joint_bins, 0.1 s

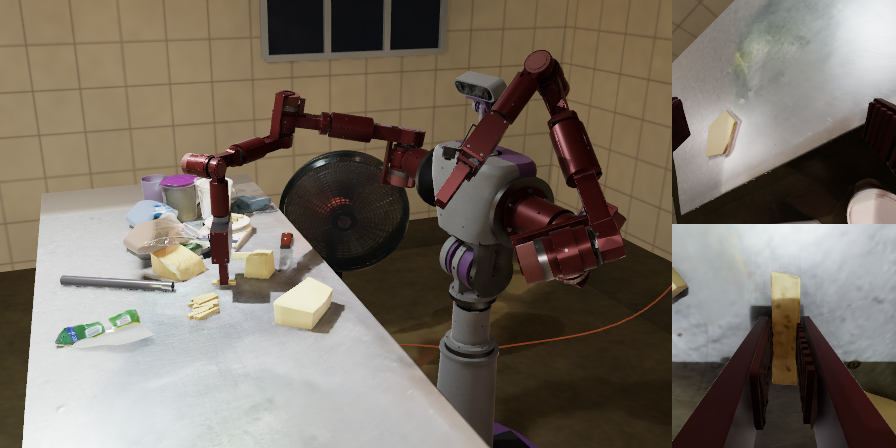R joints 10 73 -8 -56 101 91 58, 608 -244 23, 0 0 -100, -34 -94 0, 11. L joints -35 51 -42 -111 -101 128 -35, 362 380 394, 65 1 -76, -48 -77 -42, 92. Base. Camera 1047 1410 789, -39 -85 -34, -91 42 0

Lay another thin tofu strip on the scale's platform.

130 128 129 129 129 130 128 24 128 128 128 128 128 128 128 255 128 128 128
